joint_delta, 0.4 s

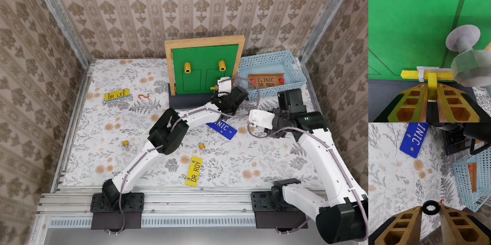R joints 9 57 54 -55 -1 -71, 247 -265 186, 50 9 -86, 86 -20 48, 23. L joints -53 150 123 -15 -48 -36, 483 -119 65, 88 6 -47, 8 -100 2, 12. Camera -181 22 950, 49 3 -87, 0 -100 -3

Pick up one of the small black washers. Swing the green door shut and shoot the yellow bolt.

R507484504492504522477 L502480484475529512488
